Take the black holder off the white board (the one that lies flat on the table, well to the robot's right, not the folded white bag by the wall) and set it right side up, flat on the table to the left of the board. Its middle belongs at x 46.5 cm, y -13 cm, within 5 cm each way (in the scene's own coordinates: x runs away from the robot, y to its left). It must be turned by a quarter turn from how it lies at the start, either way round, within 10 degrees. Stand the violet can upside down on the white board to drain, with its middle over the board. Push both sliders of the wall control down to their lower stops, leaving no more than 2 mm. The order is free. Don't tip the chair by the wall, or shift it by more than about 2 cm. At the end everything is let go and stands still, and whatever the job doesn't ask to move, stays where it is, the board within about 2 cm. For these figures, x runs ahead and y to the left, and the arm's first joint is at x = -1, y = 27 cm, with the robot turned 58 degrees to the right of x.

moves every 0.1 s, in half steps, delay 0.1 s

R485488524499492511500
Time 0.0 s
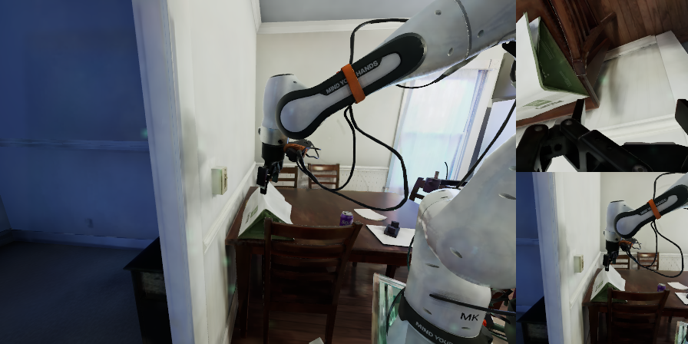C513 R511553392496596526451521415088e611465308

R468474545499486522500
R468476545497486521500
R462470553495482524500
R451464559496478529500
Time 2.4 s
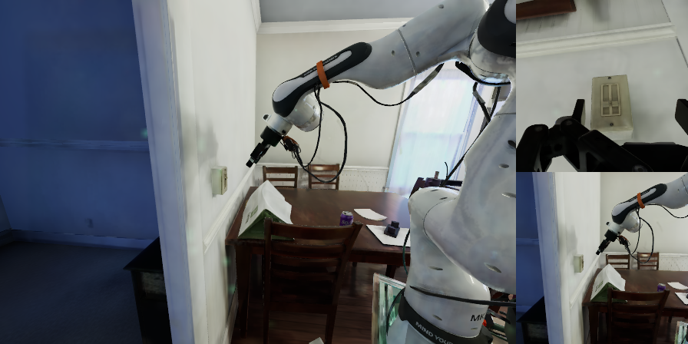C513 R492537420445583513476499403088e607463325

R487490509
R487490509
R491492509
R495496506
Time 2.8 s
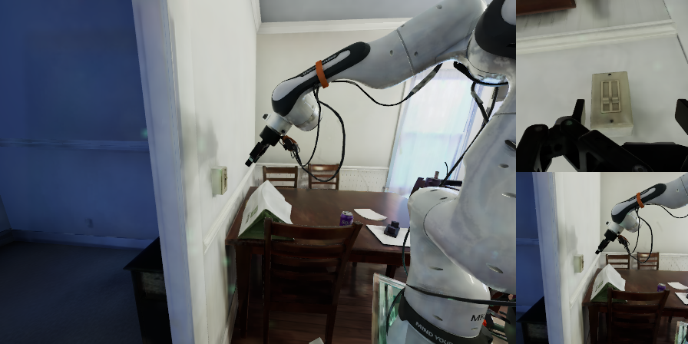C513 R491536421444582513477500403088e606463326

R498498504
hold
hold
hold
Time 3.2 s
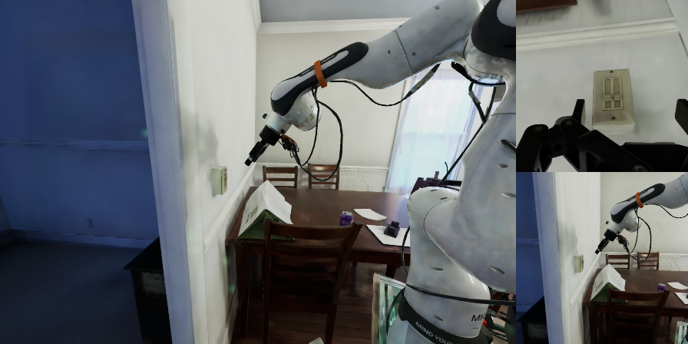C513 R490536421444582513477500403088e605463327

hold
R482510505498496495460
R464522512498494490460
R448532518496490485460
R439540523496488480460
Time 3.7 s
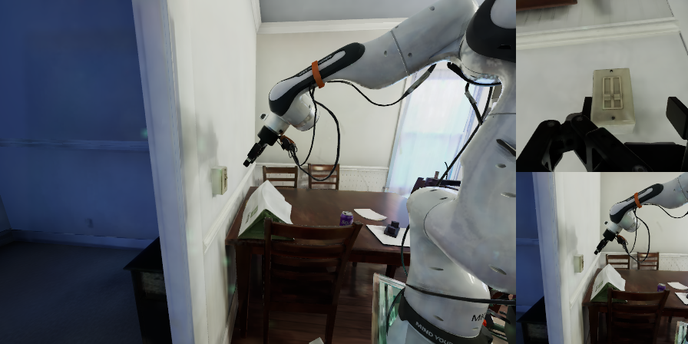C513 R489536422444582513478500402074e604463327

R437542528496488480460
R438542531496488480460
R438540531494488480466
R439538532494488480475
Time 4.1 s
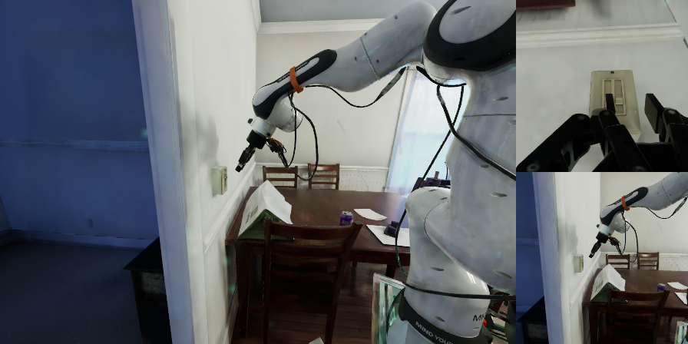C513 R480542424450586509484501401035e591464332

R439534527496492485485
R439532523496494489495
R456524515497498492500
R473516507496498494500
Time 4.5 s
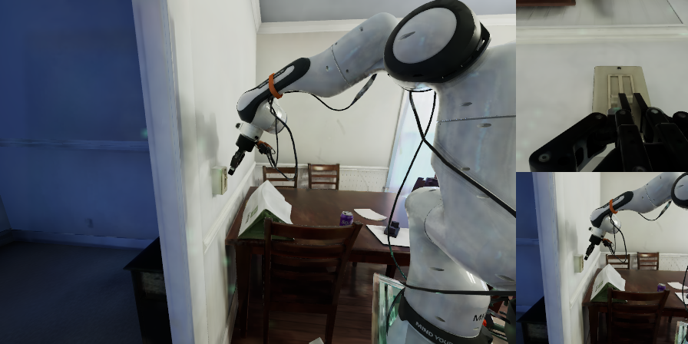C513 R470548428456590506489501401011e578467337

R488512503
R498510499
R499518497
R499528497
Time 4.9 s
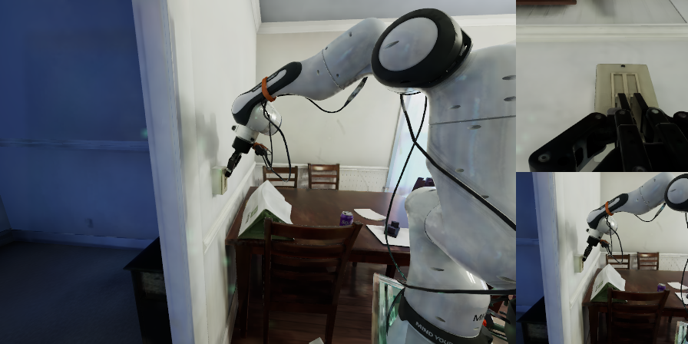C513 R467550429458590506489501401011e574468338

R499536497
R499542497
R498544499
R500500500
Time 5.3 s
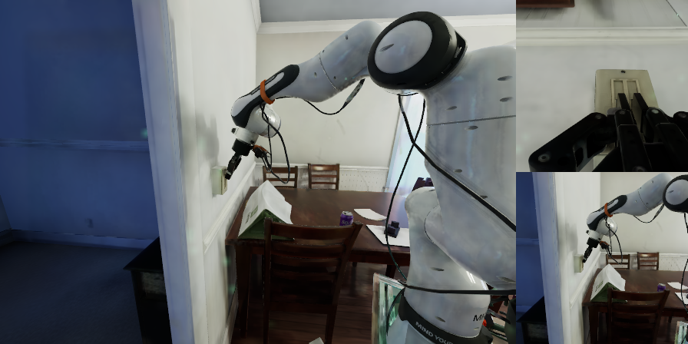C513 R467552429458591505490500401011e572469338

R500500500500500500500
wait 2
R501496498
R503496497500502500500
R503502497
R502508496
R502514496
R502520496
R502526496
R502532496
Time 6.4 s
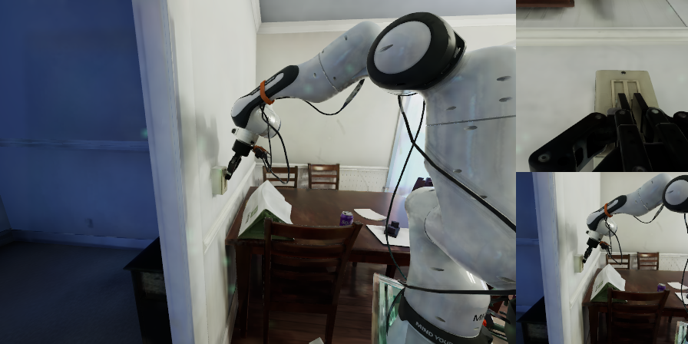C513 R467553429458591504490500400011e572469339

R502536496
R502540495
R502534495
R502528495
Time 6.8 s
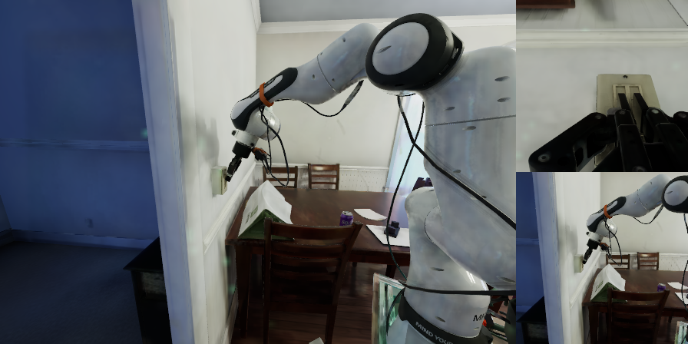C513 R467555429458591505490501401011e572469339

R502522495
R501520494
R517510492
R531498490
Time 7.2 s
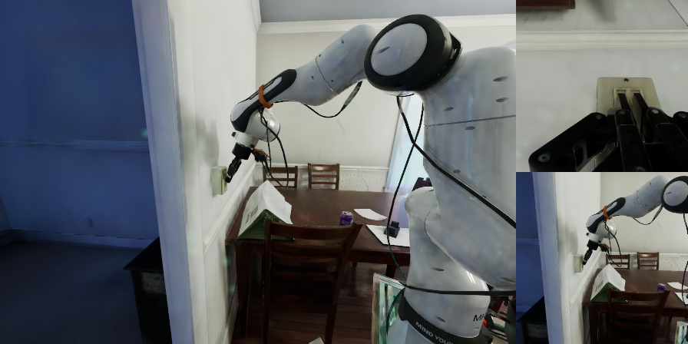C513 R467556429458591505489501401011e571469339

R544468490498500508540
R557442486500500515540
R567416484501500522540
R569400479501500527540
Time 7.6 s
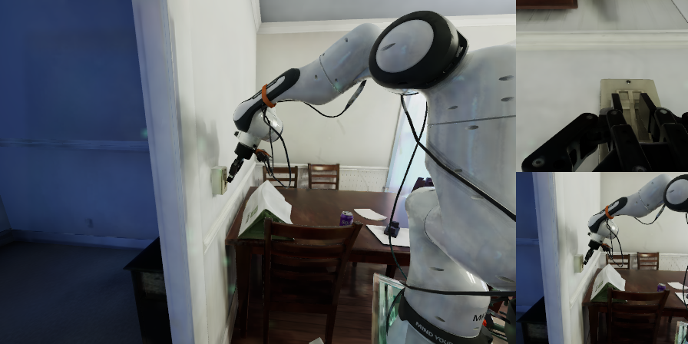C513 R470554430455589506489502401028e575468338

R558422474499498522540
R543450473498498514540
R531478477497498507537
R519494482498500504527
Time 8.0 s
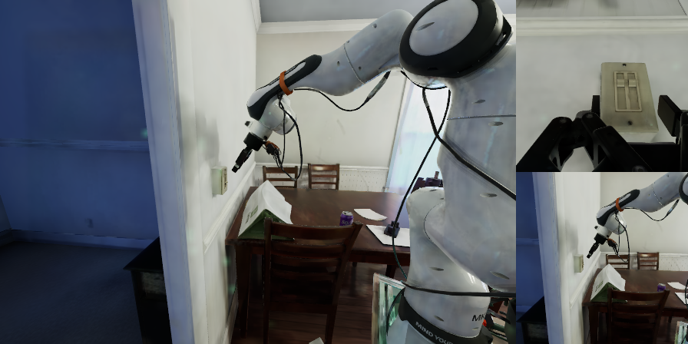C513 R476543429447584507489501401065e584465335

R515498487499500502519
R514496489499500502509
R511492490
R509488491
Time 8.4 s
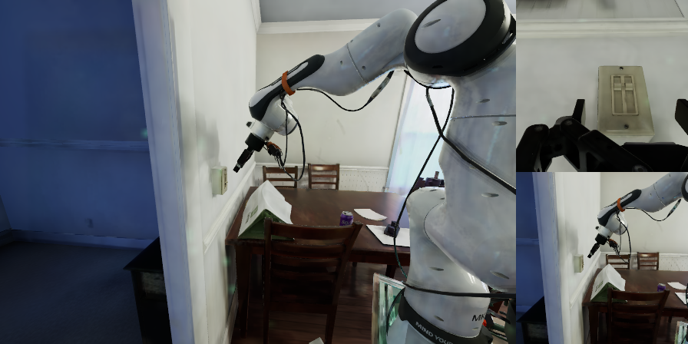C513 R477544428447584507488501401088e586465334

R507490494
R503496497
hold
R499504502
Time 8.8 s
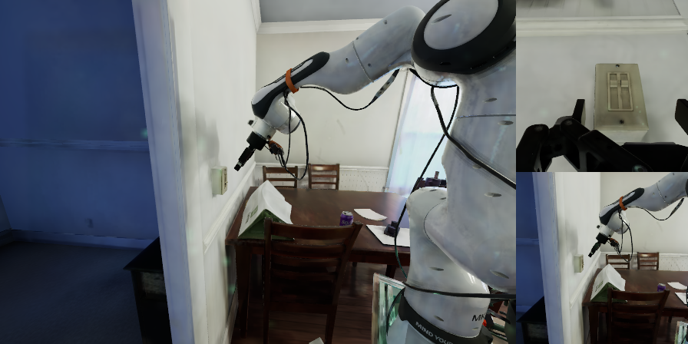C513 R478542427445583507489500401088e588464334

R499504502
R498502504
R498502504
R498502504
R498502504
R498502504
R498502504
R526510514
R555516525501504503500
R579524534501506503500
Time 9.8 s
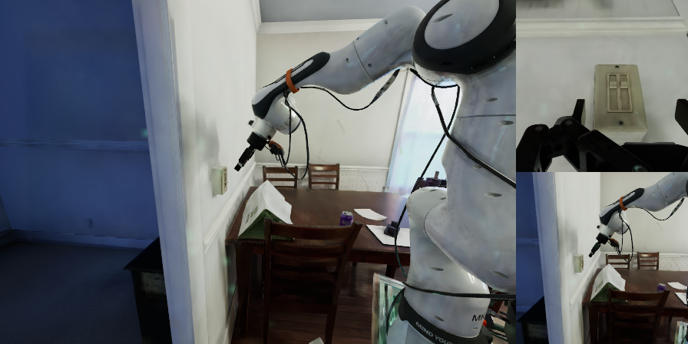C513 R479543428445584507489500401088e589464334

R572518526500504504500
R574514521500504509500
R574510516499504511500
R585512517500506513500
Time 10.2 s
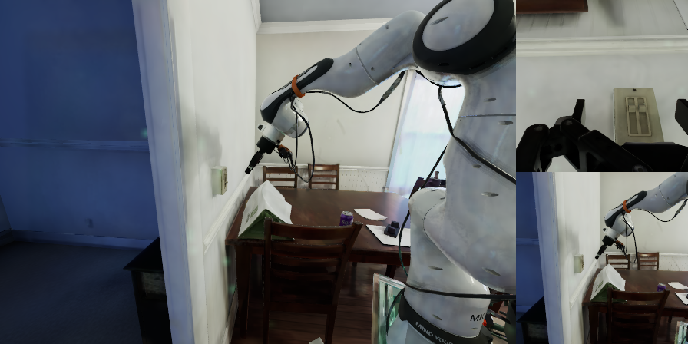C513 R490547434446584509486502401088e591464334

R570508510499506511500
R572508511499506511500
R574508512501504512500
R582510518500506513500
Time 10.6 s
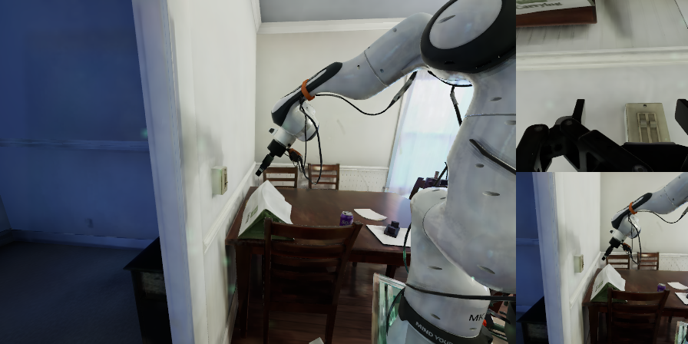C513 R500550437445583510484501401088e595464333

R567508513501504512500
R570508515501506512500
R570510515501506512500
R579512519501506512500
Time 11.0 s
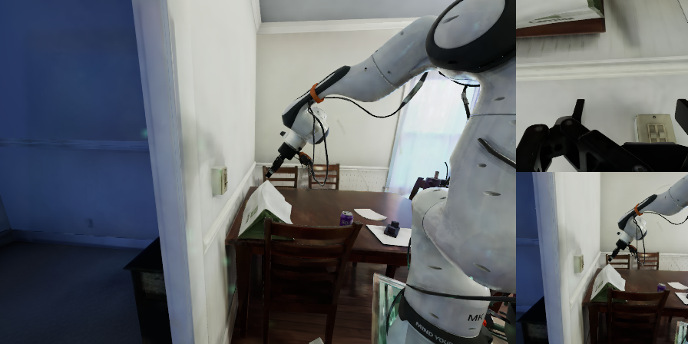C513 R512553442442581512481502402088e599464332

R566508515499504511500
R568508516501504512500
R570508515501504512500
R578512518500506513500
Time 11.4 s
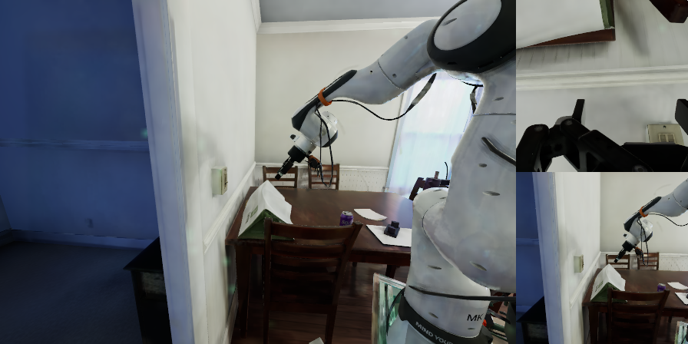C513 R523556446441579515479503402088e601464333

R563508511499504513500
R565508512499504513500
R567508513499502513500
R575510519499504513500
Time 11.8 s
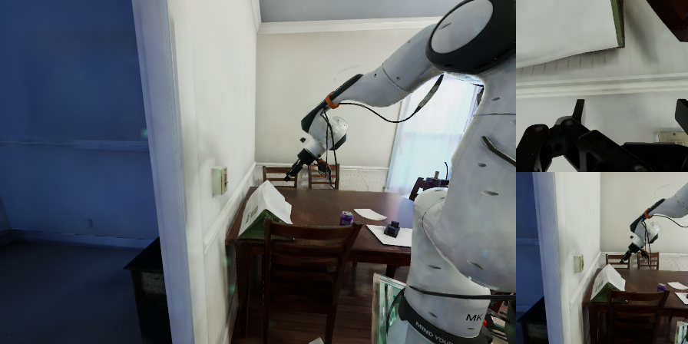C513 R535558450439578518475503403088e603464333

R561508515499504511500
R564512518499504511500
R565516521499504511500
R576520526499504511500
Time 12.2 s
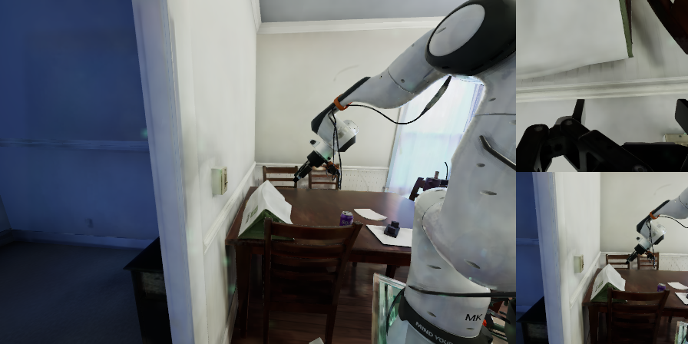C513 R545560453437575519473502404088e605464333

R562518524498504508500
R564516527501504507500
R566514533501504507500
R577516539502506510500
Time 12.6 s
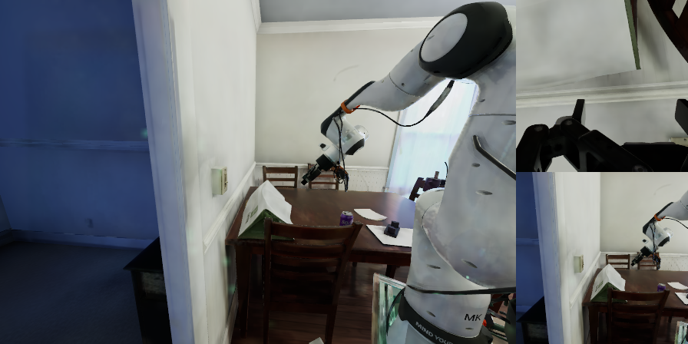C513 R556564455435573521471502404088e604464335

R563512535501506507500
R568514538501506507500
R569516536504508506500
R579520538503510508500
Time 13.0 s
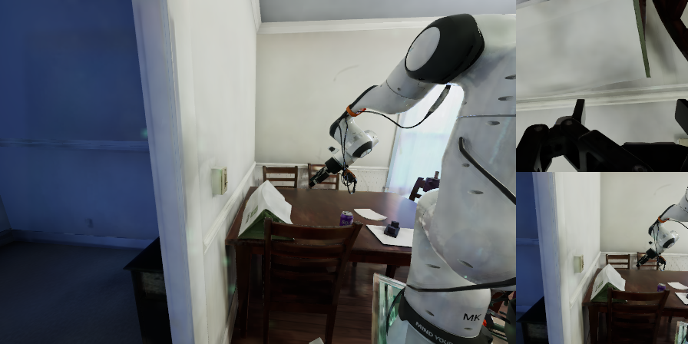C513 R567567459433571524467501405088e601465338

R566516533504508506500
R569518532504510506500
R573518533506512507500
R582522533507514510500
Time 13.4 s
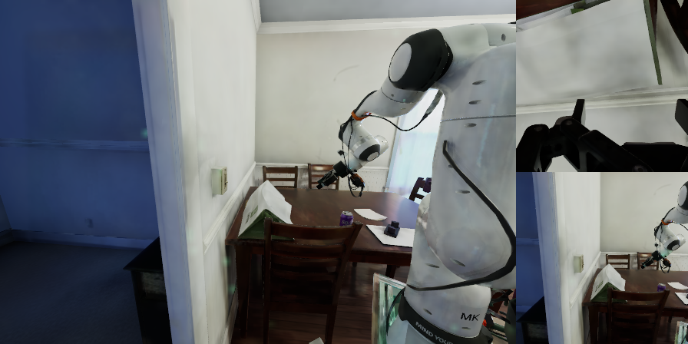C513 R577570461433568528463501407088e598466342

R568516529506512507500
R572520524506514507500
R574520525507516508500
R583522525508518510500
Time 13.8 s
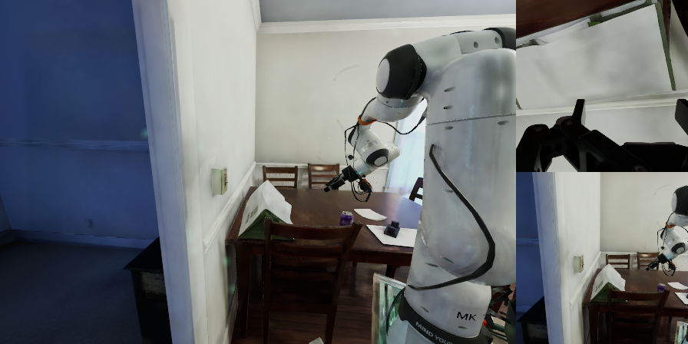C513 R589574463432565535455502410088e594468348

R570518521508516510500
R572522515508518510500
R573524514510520511500
R581528511512524512500
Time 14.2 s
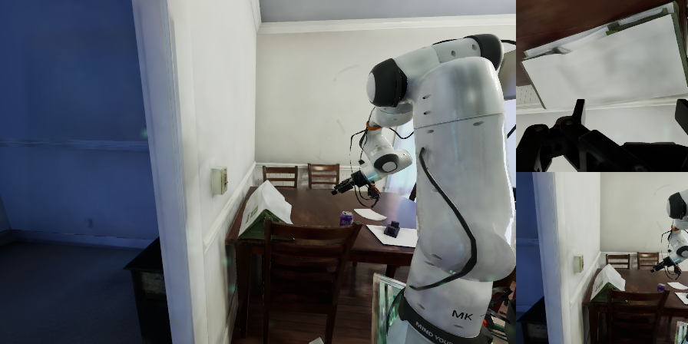C513 R601578465433561543447502415088e593470353

R563524507511520509500
R565528501510522511500
R566528500512526512500
R572530498513528515500
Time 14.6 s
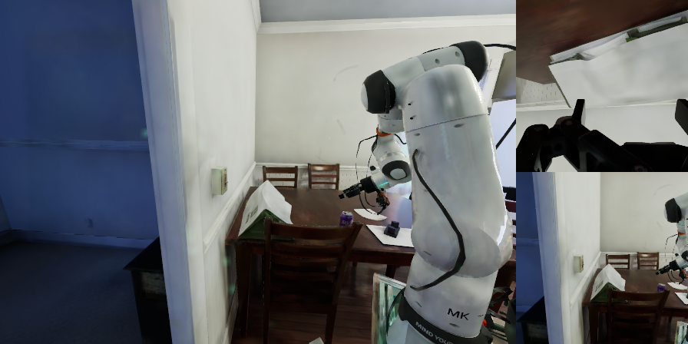C513 R612583465436556553437503422088e593472358

R580534493515532516500
R585536493515532516500
R584536494516532514500
R579546496514530513500
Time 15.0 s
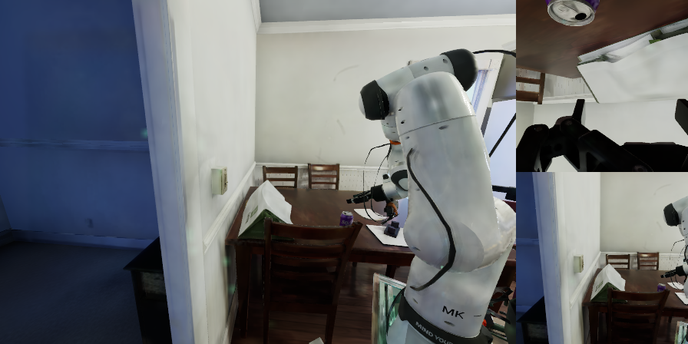C513 R624589463443548566425502434088e595475364

R572554498513528510500
R569562499513526510500
R550550501510520507500
R540558505506514505500
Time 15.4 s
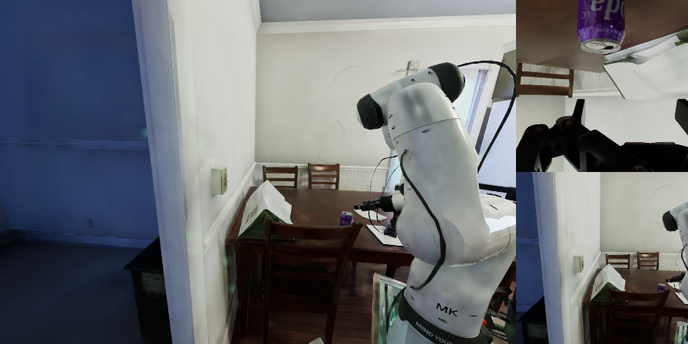C513 R635597461451542576416501445088e597481371

R532568508505512502500
R527574512505510502500
R525564513504506500500
R524560515
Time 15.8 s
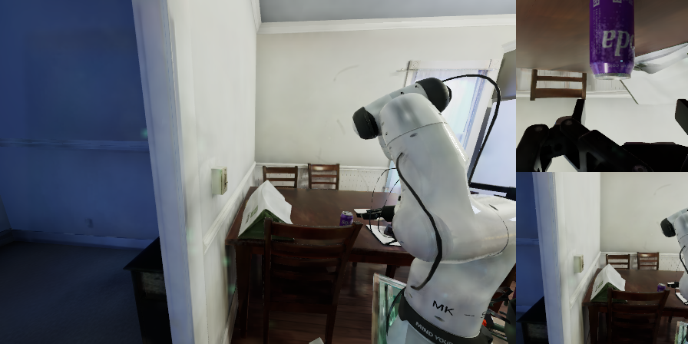C513 R639608459455540580413499451088e599487378

R520550518503502497500e495558548
R519542522e493552543
R515538520
R511532518503502497500
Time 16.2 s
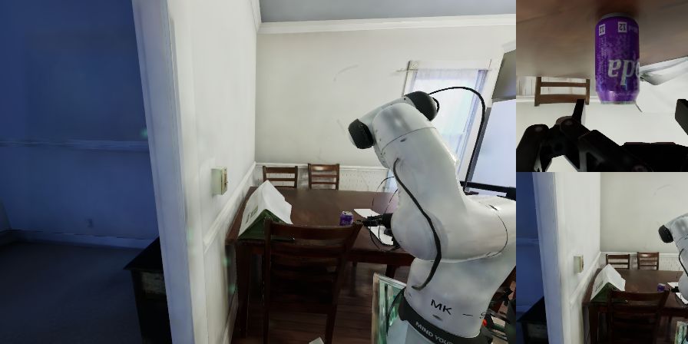C513 R641615459456541580412499452088e599494384

R511524518
R511516518
R511512518e493530521
R512510517e491532520
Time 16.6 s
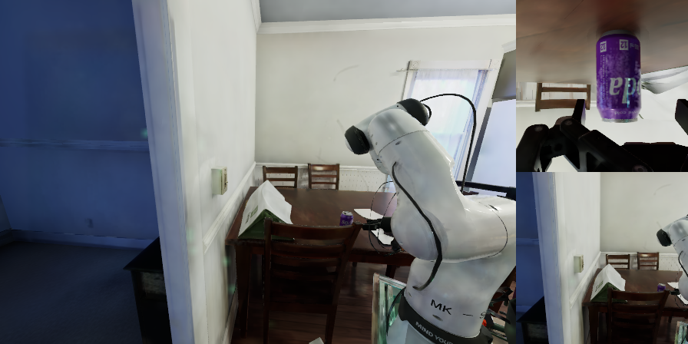C513 R641621460457542580412499453088e599498387

R512512517
R511510514
R510504516
R508496517
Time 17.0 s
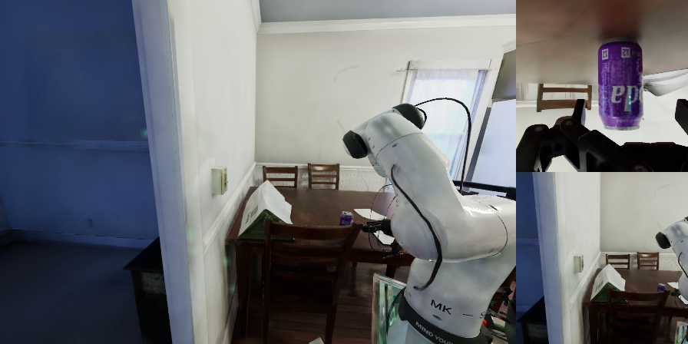C513 R641624460457542580412499453088e598501390

R508492517
R508490517
R508490517
R506492511
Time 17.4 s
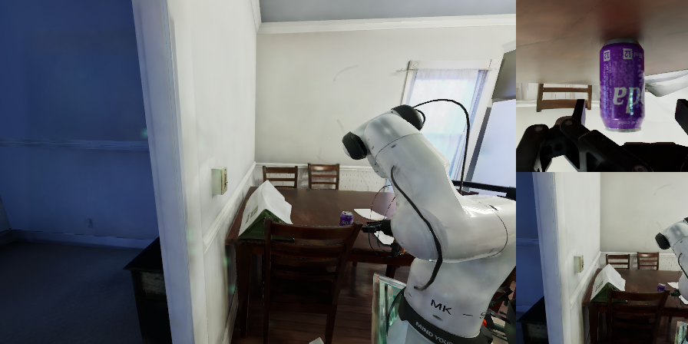C513 R642624461457541580412499453088e598502390

R506496507
R504498502
hold
hold
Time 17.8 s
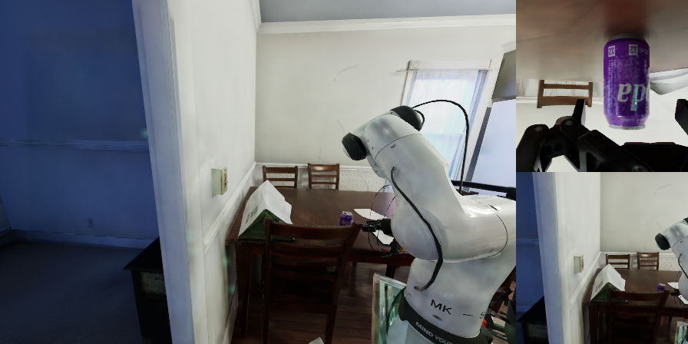C513 R642623462457540581412500453088e598503390

hold
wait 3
R485522513
R475546526497498501500
R464566541497496501500
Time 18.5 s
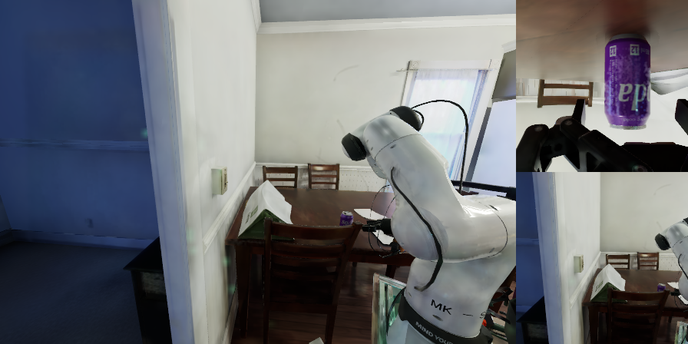C513 R642624462457540581412501453088e598504391

R457582551497494501500
R459574560496494500500e480566530
R461560566e476558524
R466542570
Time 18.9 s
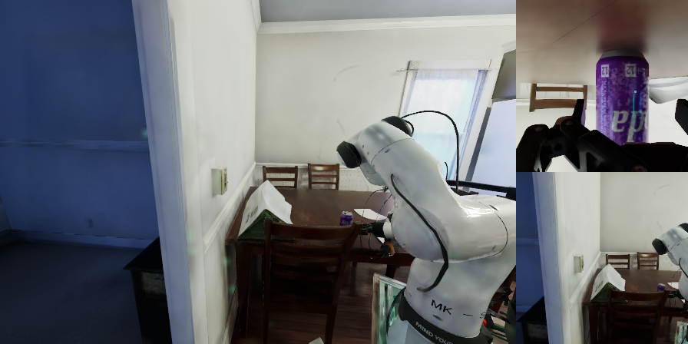C513 R636632469454539580413501450088e595511394

R464528574
R473518563495504502500
R483512547495504502500
R494510528497506503460
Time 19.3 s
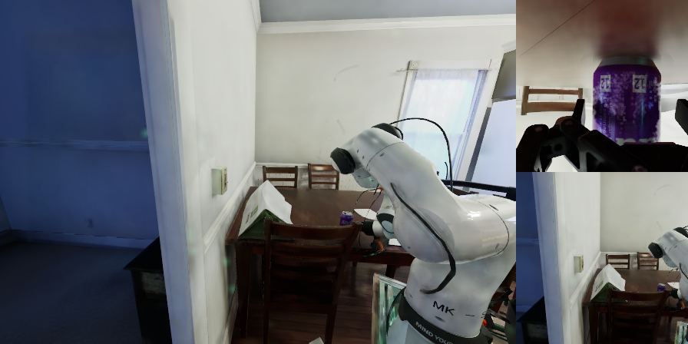C513 R630635477453540579414502448088e591516396

R502508514497506503460
R506510507497506503460
R506510505494506504460
R506508507494506504460
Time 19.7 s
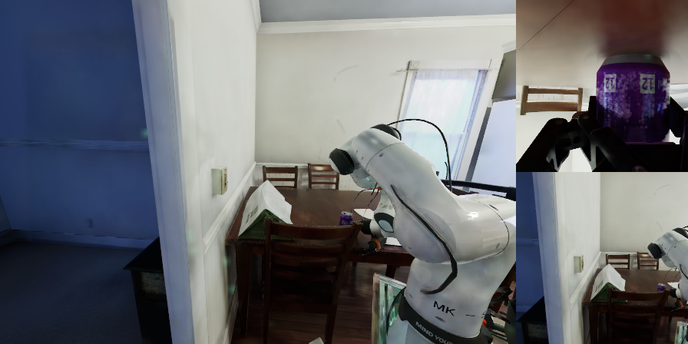C513 R629635480453540579414502448064e590516396

R505508504494506504460
R505508504497504503460
R502510501497504501460
R503510499
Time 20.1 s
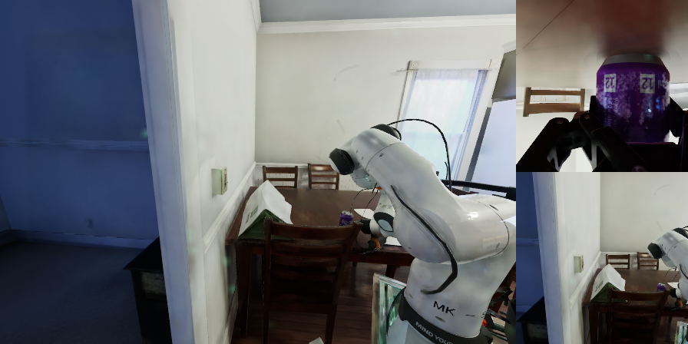C513 R630635481454540579414501449064e591516396

R501510498
R502510496
R500510496
R500472496
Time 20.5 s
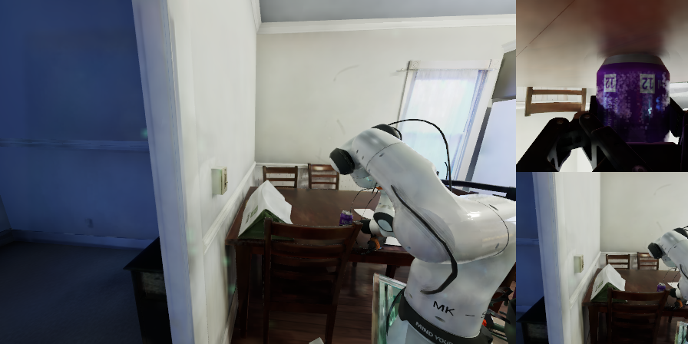C513 R630635481454540580413501450064e591516396

R502436496
R504400500506500505490
R504366502517498512490
R508360502527498517490
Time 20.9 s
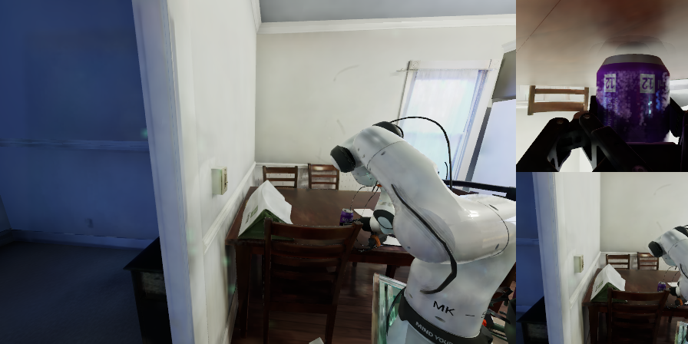C513 R631631483455539580413501451064e592513395

R508366497534498522490
R511378494537498524490
R515386496542498524490
R509414495532498517490
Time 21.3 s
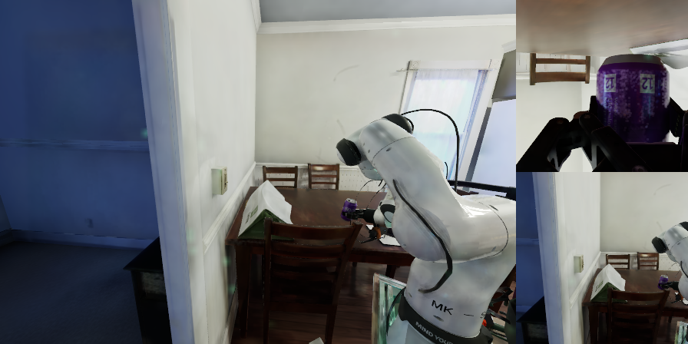C513 R634615486452524584413499451064e596508393

R501438494524498511490
R493456497515498505490
R487462499513498501490e496486494
R487466499511498501490
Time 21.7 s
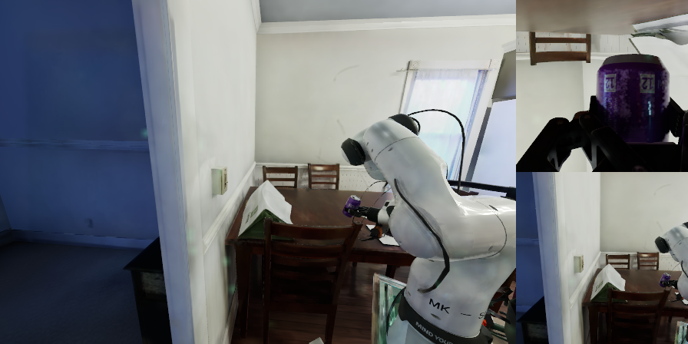C513 R636610485451515586413498451064e600508393

R488468497511498501490
R489474495507500499490
R494482493
R495488491
